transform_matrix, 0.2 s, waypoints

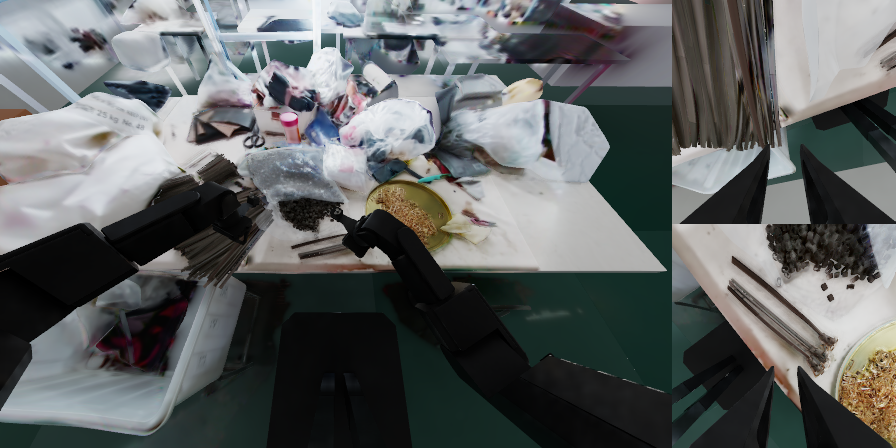R 451 -26 110, 20 27 -94, 82 -58 0, 26. L 459 317 113, -19 9 -98, -46 -89 1, 33. Base. Camera 216 24 639, 49 -1 -87, 0 -100 1
right matrix: 0.543 0.817 0.196 0.451 0.770 -0.577 0.272 -0.026 0.335 0.003 -0.942 0.110; gripper: 0.026
left matrix: 0.868 -0.462 -0.185 0.459 -0.453 -0.887 0.087 0.317 -0.205 0.009 -0.979 0.113; gripper: 0.033
base: 0.000 0.000 0.000

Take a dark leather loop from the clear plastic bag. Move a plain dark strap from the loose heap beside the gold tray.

right matrix: 0.544 0.816 0.197 0.451 0.769 -0.578 0.273 -0.026 0.336 0.003 -0.942 0.110
left matrix: 0.867 -0.462 -0.186 0.459 -0.454 -0.887 0.086 0.317 -0.205 0.010 -0.979 0.113
base: 0.010 0.001 0.000
